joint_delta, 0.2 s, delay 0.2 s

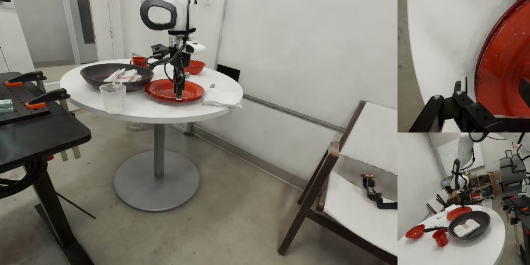R joints 0 46 -23 -108 31 148 -5, 559 -240 44, -2 0 -100, 60 80 -1, 66. Camera 15 -763 336, 69 50 -52, 64 -76 11

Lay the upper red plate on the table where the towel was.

R484516521502515535473501
